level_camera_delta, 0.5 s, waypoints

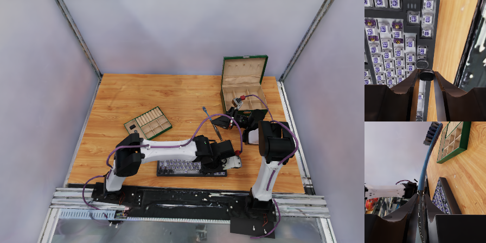R 132 820 488, -94 -2 34, 7 96 27, 9. L 97 871 268, 32 95 2, 5 0 -100, 19. Camera 954, -2 86 51, 100 3 0

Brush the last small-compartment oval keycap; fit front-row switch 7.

R500500500501500500491 L511517511506501502481
